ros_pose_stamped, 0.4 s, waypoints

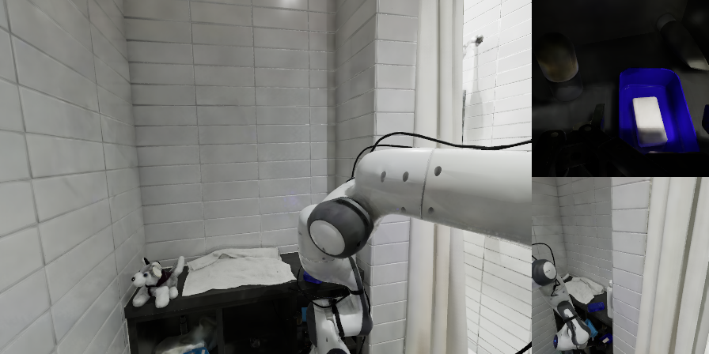R 576 -200 30, 62 -60 -50, -69 -72 0, 88. Camera 89 417 721, 79 -60 -10, -61 -79 -3
pose: {position: {x: 0.5759, y: -0.1998, z: 0.0296}, orientation: {x: 0.805, y: -0.323, z: 0.461, w: 0.187}}
gripper: {position: 0.0880}

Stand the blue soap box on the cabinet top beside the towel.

pose: {position: {x: 0.5767, y: -0.2001, z: 0.0257}, orientation: {x: 0.806, y: -0.320, z: 0.462, w: 0.186}}
gripper: {position: 0.0341}
